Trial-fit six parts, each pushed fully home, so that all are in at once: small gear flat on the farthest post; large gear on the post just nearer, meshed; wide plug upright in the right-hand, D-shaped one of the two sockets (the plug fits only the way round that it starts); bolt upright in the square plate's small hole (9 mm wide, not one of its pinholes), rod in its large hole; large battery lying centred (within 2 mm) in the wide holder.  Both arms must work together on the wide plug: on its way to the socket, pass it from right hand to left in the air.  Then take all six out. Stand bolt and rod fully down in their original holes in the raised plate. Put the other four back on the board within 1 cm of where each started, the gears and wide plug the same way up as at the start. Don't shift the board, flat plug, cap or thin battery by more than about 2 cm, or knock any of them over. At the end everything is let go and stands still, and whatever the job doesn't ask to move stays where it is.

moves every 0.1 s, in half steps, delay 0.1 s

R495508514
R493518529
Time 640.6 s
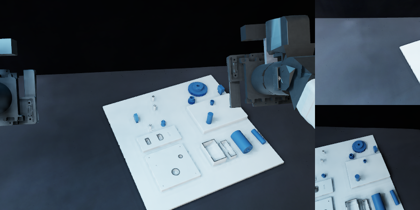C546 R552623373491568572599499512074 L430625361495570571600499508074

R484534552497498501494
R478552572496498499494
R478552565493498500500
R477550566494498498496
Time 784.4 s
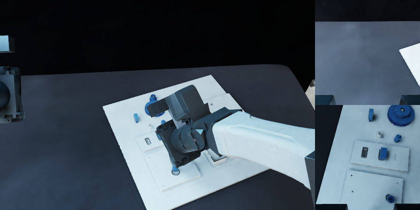C546 R513662360468582548583501555013 L430623361495568573600499508023

R539426531487514494490
R558462547482520490490
R571500553476522489490
R571540548470522484490
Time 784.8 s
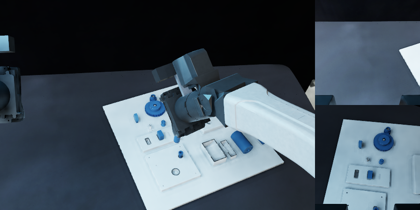C546 R515645370468578554587501550013 L430623361495568573600499508023

R553554519468514486490
R548544525472514488490
R549530538475516490490
R558524561477520491490
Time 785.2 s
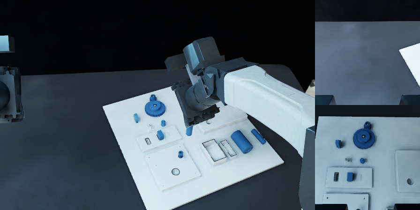C546 R522648378476584549591501542013 L430623361495568573600499508023

R547526541481516492490
R548532533478516493490
R550534534477516491490
R555532554474520492490
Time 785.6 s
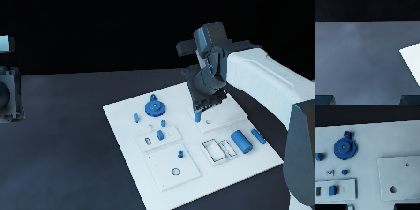C546 R528647388481585549594501534013 L430623361495568573600499508023

R551534539478518493490
R550544529477518491490
R545554519474516492490
R545556530476518493490
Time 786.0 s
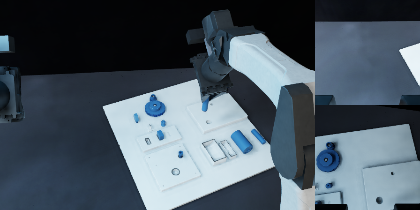C546 R534647398485587548596501527013 L430623361495568573600499508023

R541552518477516494490
R534558499480514494490
R522562489482510495490
R518566488483508496490
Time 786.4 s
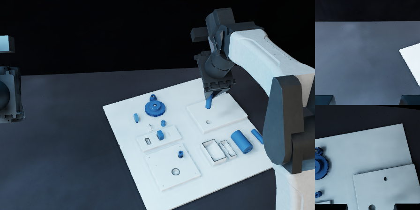C546 R537650403488588545597501523013 L430623361495568573600499508023

R520572489483510496490
R518572491485510494490
R517568497486510495490
R516566501489510495490
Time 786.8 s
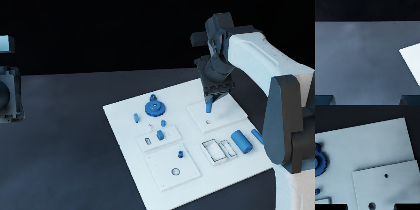C546 R537653401488590543597502523013 L430623361495568573600499508023

R516566501491510496490
R517568500491510496490
R517564497491510496490
R517556500491510496490
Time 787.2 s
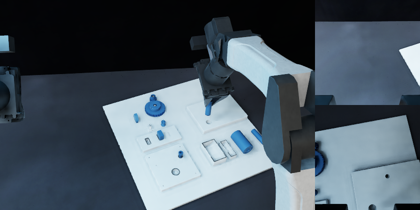C546 R537656401488590543597502523013 L430623361495568573600499508023

R517550500491510496490
R517546500491510496490
R516546498491510496490
R517546497489510495490
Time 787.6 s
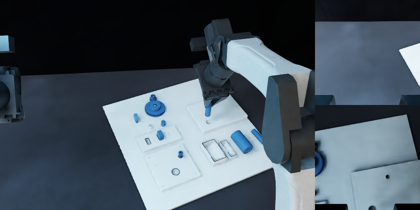C546 R537657402488590543597502523013 L430623361495568573600499508023

R517544497491508496490
R515530496492506497490
R509512497
R502496501
